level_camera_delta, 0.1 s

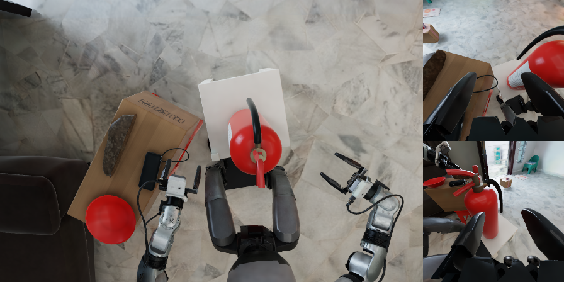R 312 913 -276, -80 31 51, 53 -3 85, 60. L -110 937 -287, 15 66 74, 98 -2 -19, 77. Camera 1757, -3 97 -22, 100 3 0

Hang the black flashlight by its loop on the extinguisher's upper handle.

R500500500500500500501 L455507491493499503501
